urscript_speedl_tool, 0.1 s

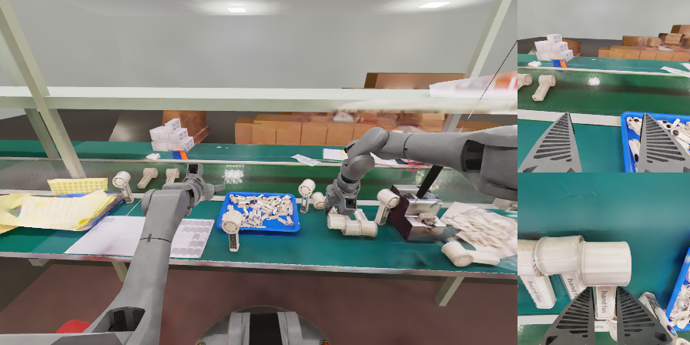R 308 551 695, 4 92 40, -100 1 7, 40. L -210 460 749, 1 44 90, 100 -2 0, 119. Base. Camera 605, 0 46 89, 100 0 0

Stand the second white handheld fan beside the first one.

speedl(in_tool([0.023, 0.022, -0.178, -0.10, 0.10, 0.23]), a=5) # right
rq_move(201) # right
speedl(in_tool([0.000, 0.000, 0.000, 0.00, 0.00, 0.00]), a=5) # left
rq_move(3) # left
set_base([0.000, 0.000, 0.00])
